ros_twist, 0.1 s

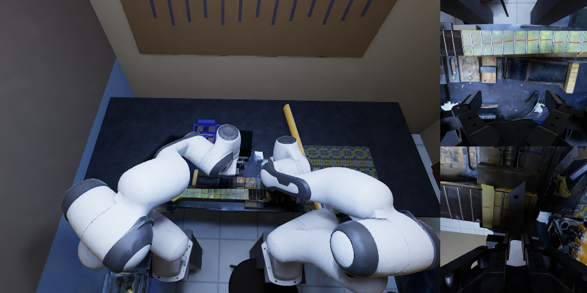R 191 -229 136, -38 -6 -92, 15 -99 1, 16. L 288 7 209, 2 0 -100, 1 100 0, 85. Camera -149 13 1213, 49 2 -87, 3 -100 -1

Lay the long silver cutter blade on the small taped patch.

right_twist: {linear: {x: 0.000, y: 0.000, z: 0.000}, angular: {x: 0.00, y: 0.00, z: 0.00}}
right_gripper: {position: 0.000}
left_twist: {linear: {x: 0.000, y: 0.000, z: 0.000}, angular: {x: 0.00, y: 0.00, z: 0.00}}
left_gripper: {position: 0.085}
